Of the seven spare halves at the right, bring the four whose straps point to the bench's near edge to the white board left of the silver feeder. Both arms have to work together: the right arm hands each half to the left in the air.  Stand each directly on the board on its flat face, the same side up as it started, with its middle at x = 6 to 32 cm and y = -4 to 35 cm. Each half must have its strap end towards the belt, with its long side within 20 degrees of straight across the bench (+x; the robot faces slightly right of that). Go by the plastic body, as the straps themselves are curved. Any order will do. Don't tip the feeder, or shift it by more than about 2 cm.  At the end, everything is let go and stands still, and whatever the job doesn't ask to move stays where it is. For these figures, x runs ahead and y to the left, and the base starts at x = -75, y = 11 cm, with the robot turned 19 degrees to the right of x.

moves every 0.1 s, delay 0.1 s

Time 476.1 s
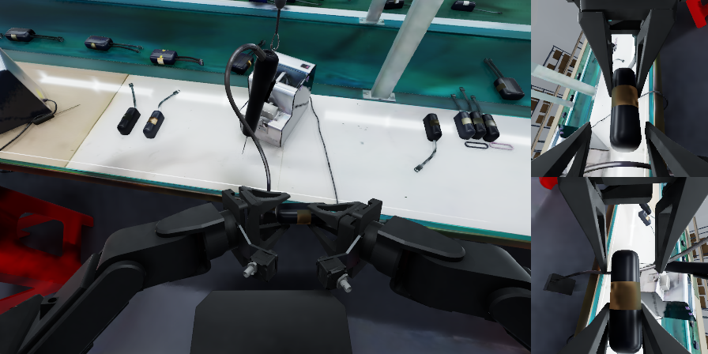C560 R519594285432546557499422563027e622583227 L512592286587529541503578438053e407595227

L502505500
L499506501499500501461
L499505501499500501461
L499505501499499502474
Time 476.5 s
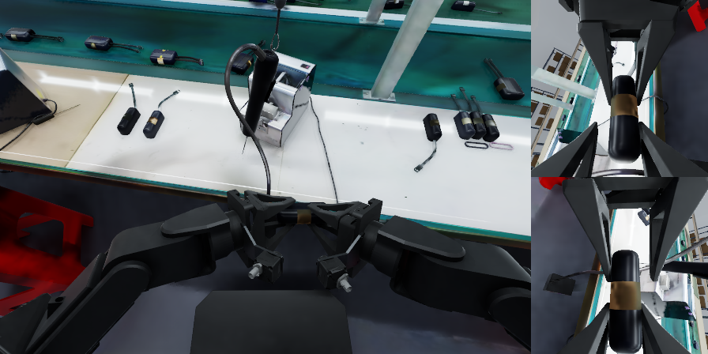C560 R520593286432545557500422562027e622583227 L513593286587529540503578437028e409596227

L498504502500499501487
L498503502500499501487
L498503502500499501488
L499502501
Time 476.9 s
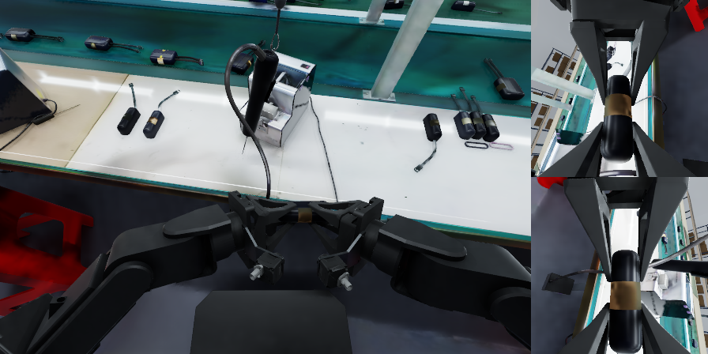C560 R520594286432546557500422562027e622583227 L513593286587529540502578437027e409596227

L499502501
R499500500500500500528 L499502501
R499500500500499500528
R499500500499499500521
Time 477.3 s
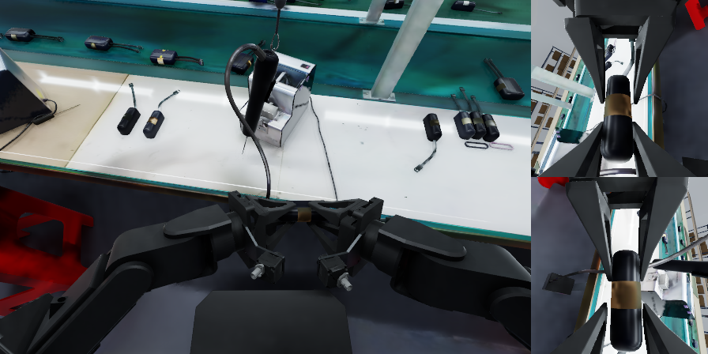C560 R520594286432546557499422563051e622583227 L513594286586530541503578437027e409596227

L501498498
L501498498
R500499502 L500498498
L500498499
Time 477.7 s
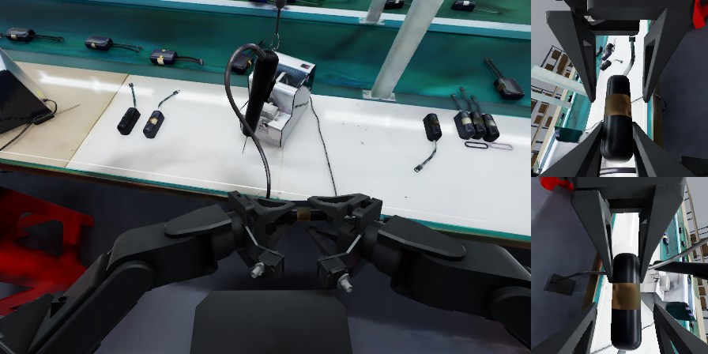C560 R519594285432546556499422563053e622583227 L513594286586530541503578437027e409596227

R508494494
R516488487
R533484484499505502500 L486500498
R542484484496509504500 L471500497
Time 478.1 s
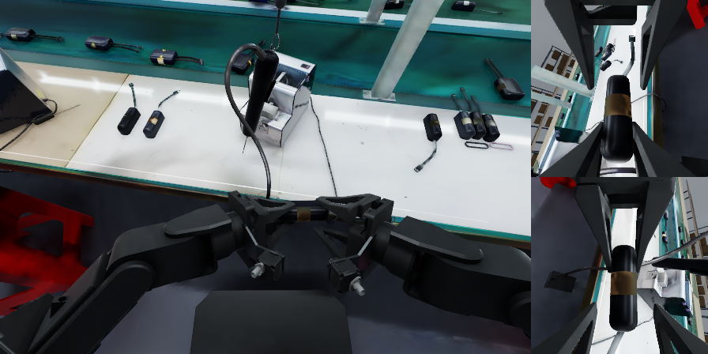C560 R526590284433545559503422563053e628576224 L513594286587529540503578438027e405593226

R550497502493513505500e533450472 L447503496
R551505523493516507500e524460483 L437505490
R554515534491520506500 L429506490498499502490
R555521536489522506500 L428506491497498501490
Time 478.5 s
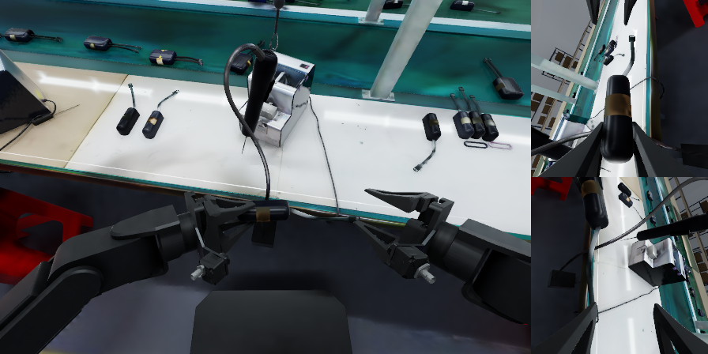C560 R544588289441544568525431567053e637562216 L490593285587527540504579438027e390578217

R553518535490521507500 L427508493492489498490
R553517535491522507500 L425512495487482495490
R552517533491522507500 L426514496485480493490
R550516531490522508500 L425514502485478493490
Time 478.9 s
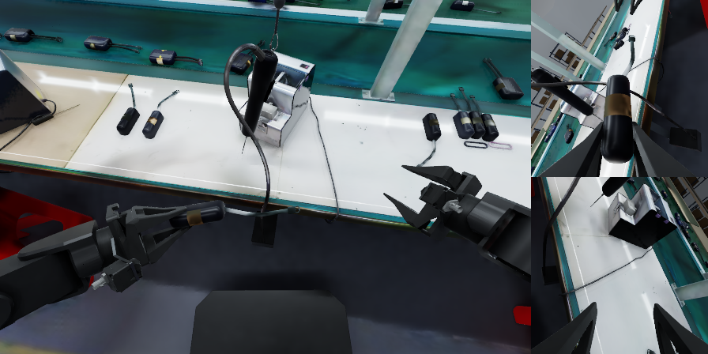C560 R563593303455546577553445564053e639559213 L463594283581524554526568431027e377557204

R550515532490522508500 L429514514486477494490
R549513533491522508500 L435516521485477493490
R548511536493522509500 L454516539486478492490
R547512535492522509500 L470518550486478493490
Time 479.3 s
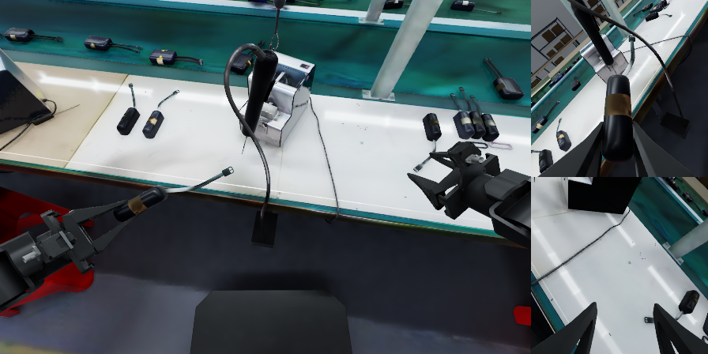C560 R581598315472553580576461552053e638561214 L439599291563529572556547432027e376552199

R548514536492523509500 L496511561490478490490
R547512537492523509500 L514509560490477488490
R546515538492523510500 L528512557489478486490
R546516540492522510500 L532511558490479487490
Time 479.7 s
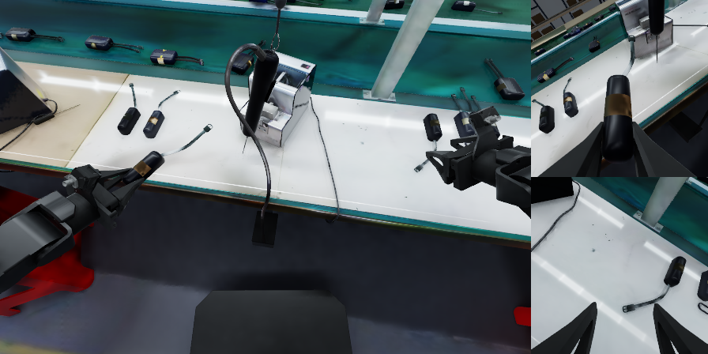C560 R598602329490560579593477530053e634568221 L439605315541537583581528448027e386571208

R545520541492522510500 L532513561489479487490
R544523542492522510500e480523537 L533516562489479486490
R535527539491519510500e478521539 L530520560490481487490
R529528537492518509500 L528524557491484490490
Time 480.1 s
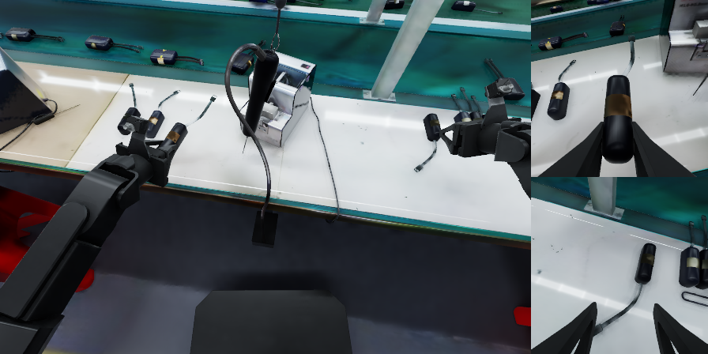C560 R614609346503568573600491504053e628575233 L450610339521545587596507473027e405592226

R523525532494515507500 L519526547493490494490
R515525528494511506500 L516526540495495496490
R508524519495507504500 L508524528497498499490
R506519515496505502500 L507520523
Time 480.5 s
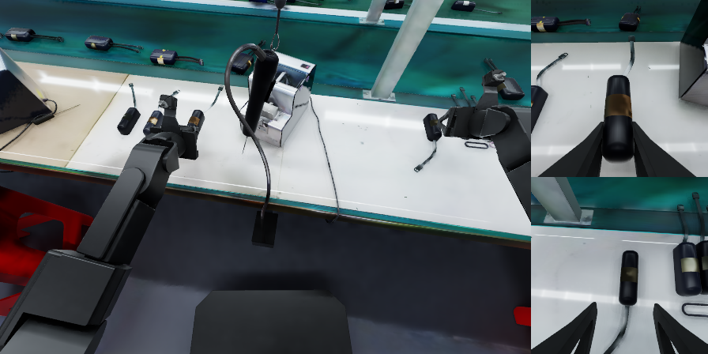C560 R621616357508573568599500489053e622578246 L454619354514549586599499484027e418599240

R503513506498503501500 L506511512
R500507502 L505505505
R499505499 L505500502
R499505499 L505498502
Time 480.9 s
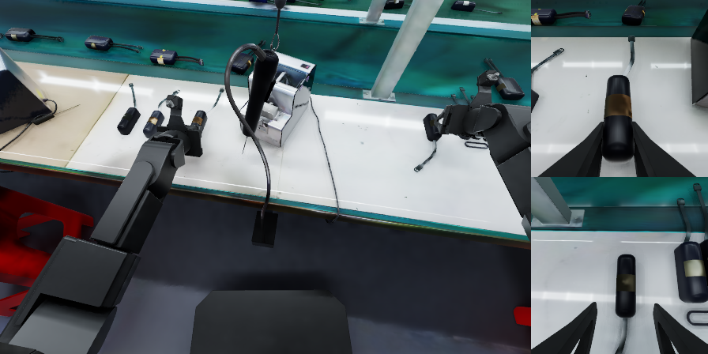C560 R622618359509574567599500486053e621579249 L455622357514550585599499484027e420599244

R499505499 L506498502
R498504499 L506498502
R499503499 L505498502
R500502499 L503498501
hold
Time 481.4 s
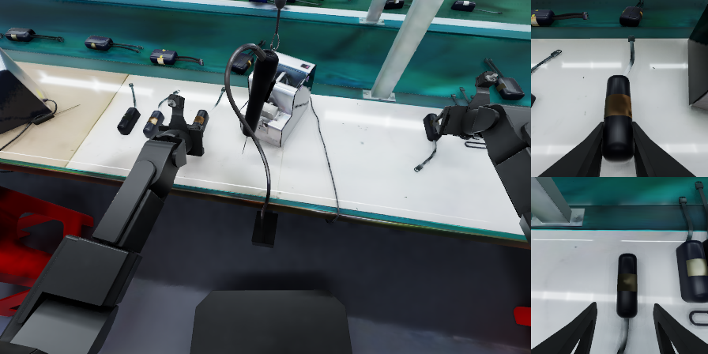C560 R621619359509574567599501486053e620579250 L456622357515550585599499484027e421599244

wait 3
R501510503 L500506500
R503519507499501499500 L500513500
R503527507 L500520499
R501524510 L500521499
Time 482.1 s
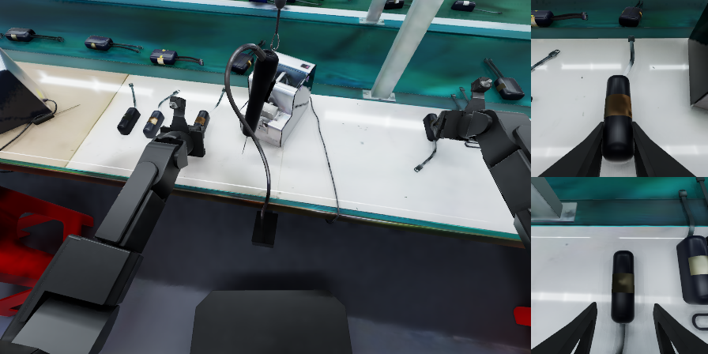C560 R622625361510574566599500485053e619580251 L456625358515549586599499483027e421600244

R502519507 L500518498
R503515504 L500514498
R501507503 L499508498
R500500503 L499505498
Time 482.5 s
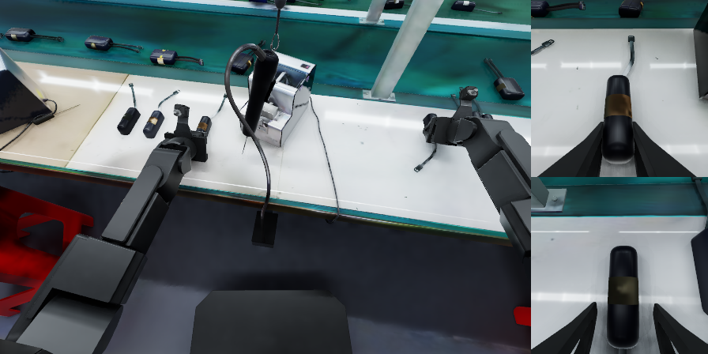C560 R623632362511575565599500485053e616580254 L456630358515550586599499484027e422600244

R499496503 L499502498
R499496503 L500502498
R499496503501499500461 L500502498500500500540
R499496503501499500461 L500502498500500500540
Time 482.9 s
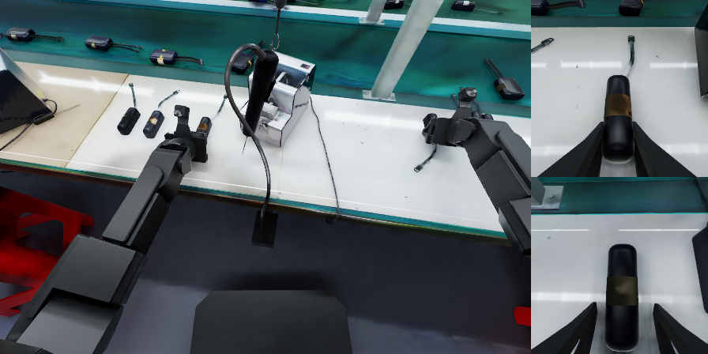C560 R623632363510575566599500485040e616580255 L456630358515549586599499484036e422600244

R500497502501500500474 L499503498500500500531
R501498501500500500488 L499503498499500500511
R500498501500500500488 L499502499
R501498500500500500488
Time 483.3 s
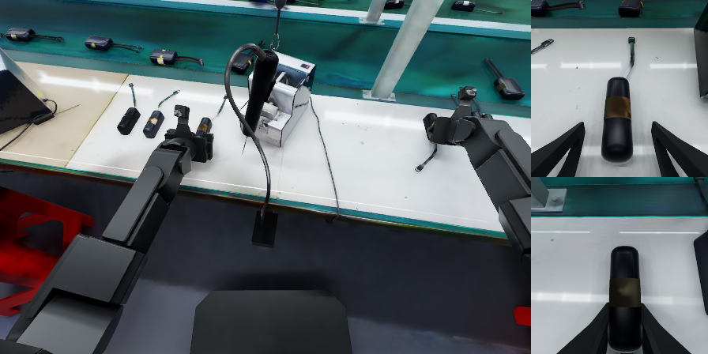C560 R622631363510574566599500485027e616580255 L456630358515549586599499483066e422600244

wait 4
R500489500 L498490496
R500478500 L497479492
R497455500502498499490 L497460486504502501500
R497439498504497499490 L493450480505504502500
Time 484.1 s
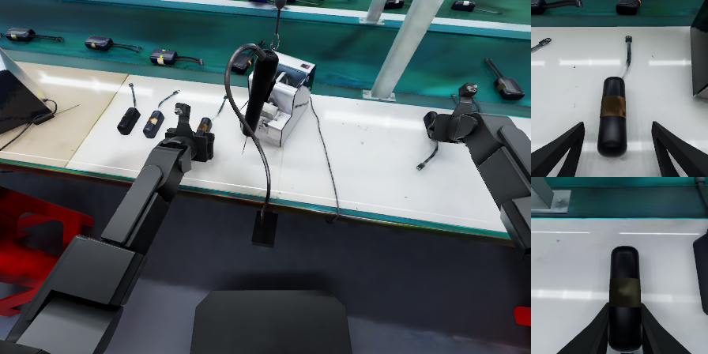C560 R621625363510576564599499486027e618579253 L458624356516551585598499482066e420599242

R482434488508489495490 L493452470508510506500
R467442477510482492490 L500453464512516508500
R450465463510477490490 L506468456512519510500
R443478458510476490490 L510479453512519510500
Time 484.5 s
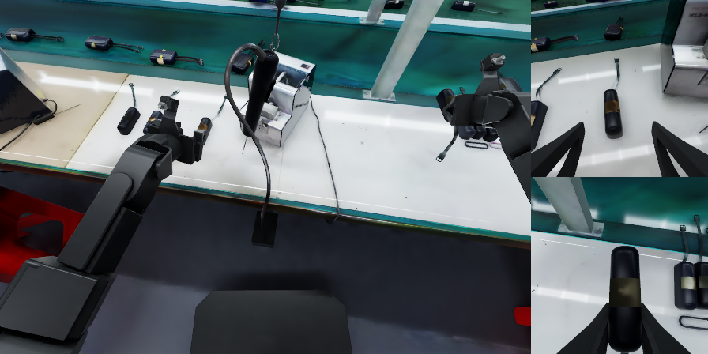C560 R612604356503568573599491505027e624576244 L458609343528541587593511465066e410595233

R441488455509475489490e508501459 L512486453511519510500
R442490456510475488490e508498463 L515489453510520510500
R444490458511476489490 L514489455510520511500
R445491456510475489490 L513488456510519510500
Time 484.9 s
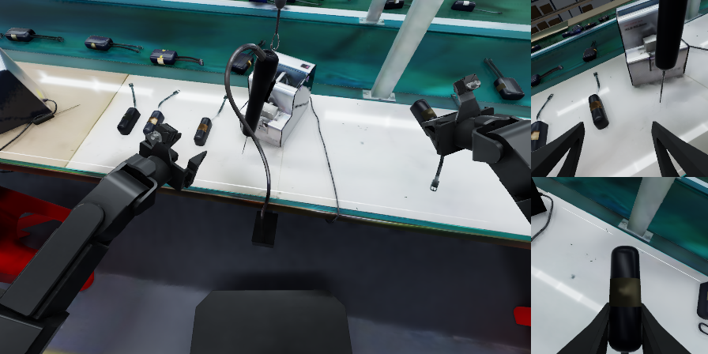C560 R590601340488557581590472534027e628575231 L462604327545533583578531445066e398588223

R445494456509474489490 L514489456510519510500
R446495456508474489490 L516490455510520510500
R446494457508475489490 L518490456509520509500
R446493457509475489490 L519490457509520509500
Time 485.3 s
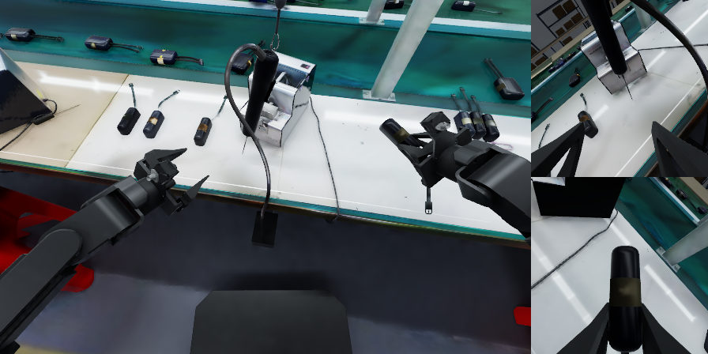C560 R570599324469550581567452556027e632572224 L468601312562528574556550434066e389579218

R444494455509475490490 L522489457510520510500
R444495454508475490490e499501495 L525489457510520510500
R442494452508475491490e496506499 L531489458509520508500
R441492453509476492490 L535489460509520508500
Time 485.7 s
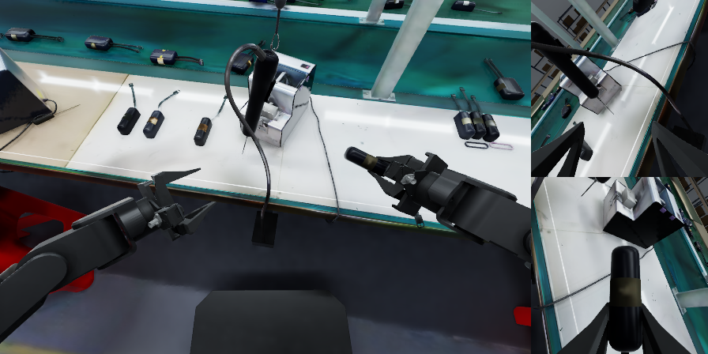C560 R550597309451547573536434566027e632571223 L477598297575528560529566431066e385574217

R441493453508477493490 L539489467509519508500
R443491457507478494490 L541487474509518507500
R452487466507483495490 L539484488510514504500
R459487472506486497490 L539486492507510501500
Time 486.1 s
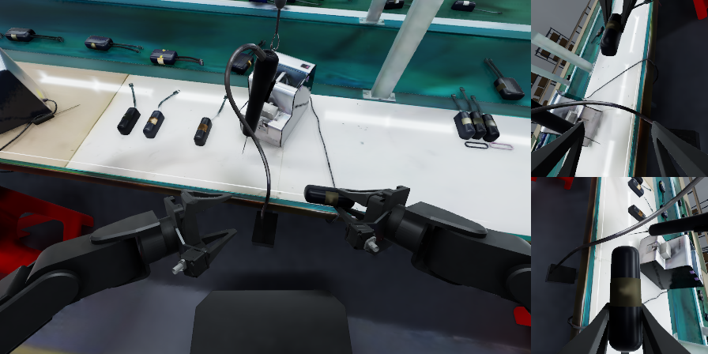C560 R529597292437549561507426566027e628576226 L491597286584533544505575434066e387576222

R468490477504490499490 L530490495504506499500
R476492484504493499490 L524490498503503498500
R487494491503496500490 L512492500
R494494496 L507492499
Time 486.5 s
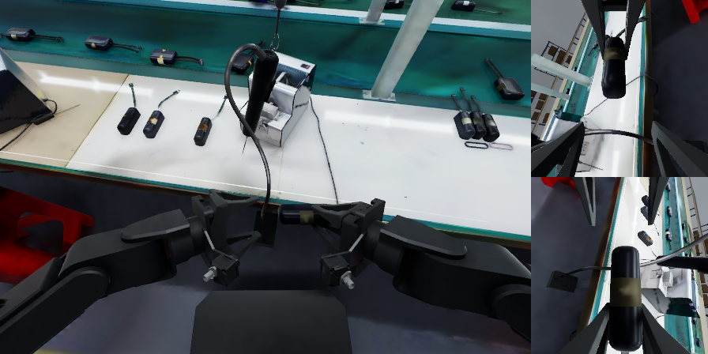C560 R520595285432548556498423564027e624580229 L500597285585532541502576436066e392582226

R499496499 L502493500
R499497499 L502494500
R499497499 L502494500
R499497499 L502494500
R499497499 L501495500
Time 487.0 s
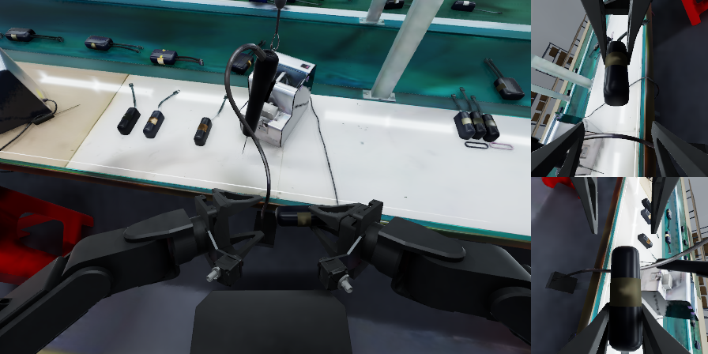C560 R520595285432548556498423563027e624581230 L500596285586532541502577436066e392582227

L501497500
hold
hold
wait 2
L510499500500500500488
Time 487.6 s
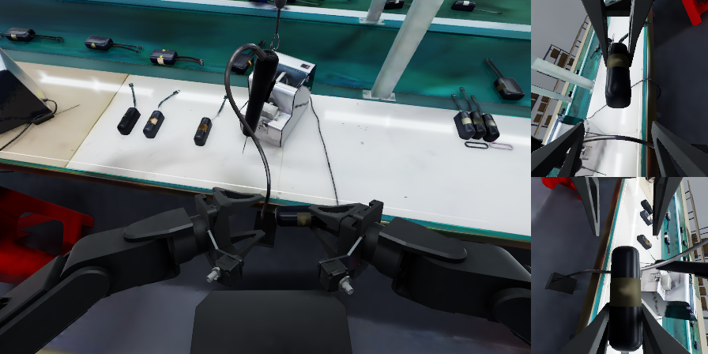C560 R520594285432547556498422563027e624581230 L500595285586531541502577437066e394584228

L519499500500500500488
L528496499500500498493
L527497500
L522498499
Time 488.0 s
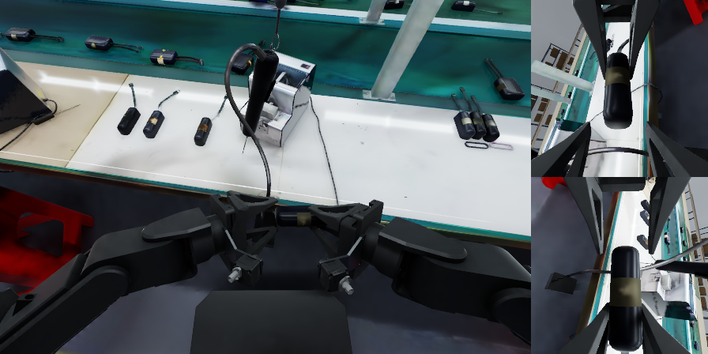C560 R520594285432547556498422563027e624581230 L509595285586532541502578437054e399588230

L516499501499500498500
L508502501
L503502501
L500503502499499501460
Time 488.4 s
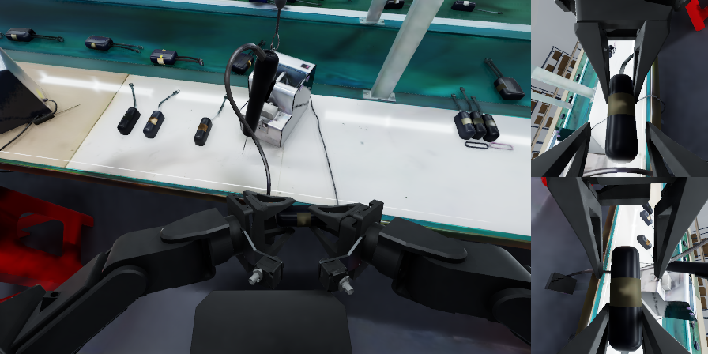C560 R520594285432547556498422563027e624581230 L513593284587529541503578437054e403592232

L499503502499499501460
L500502501500500500474
L500501501500500500488
L500502501499500500488
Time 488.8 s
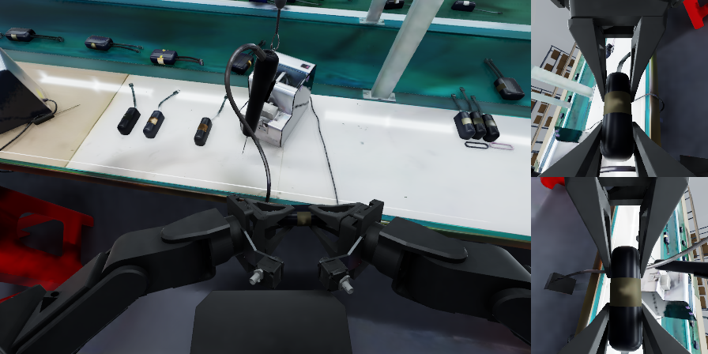C560 R520594285432547556498422563027e624581230 L513594285586530541502578437027e403592232

L500501501499500500488
L500501501
hold
R500500500499500500528
R500500500499500500528
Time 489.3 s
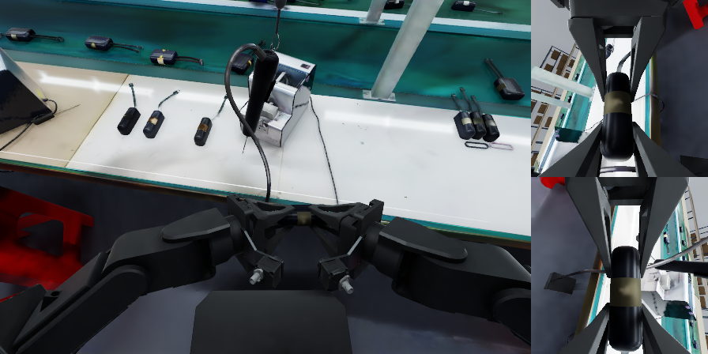C560 R520594285432547556498422563033e624581230 L513594285586531541502577437027e403592232

R499500500500500500521
L500498500
L500498500
L500498500
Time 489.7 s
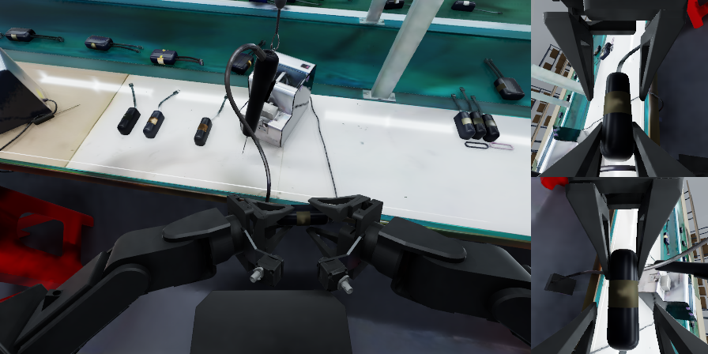C560 R520594285432547556499422563053e625580229 L513595285586531541502577436027e403592232

hold
R508495494
R515490488
R522487482 L485499500
R523487480 L470500500
R518488483 L443507501499495501490
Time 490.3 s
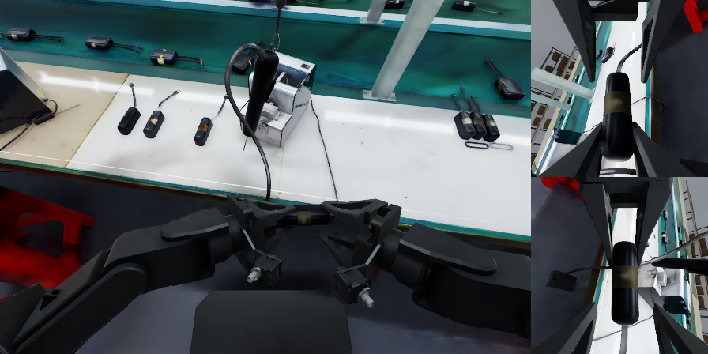C560 R526590280432547557498422562053e630574226 L509593286587529540503578437027e399587229

R515491486 L430508497496493500490
R508495492e511483498 L424512492490488498490
R505500496e507489501 L422508496489483496490
R500501497 L421511497487480495490
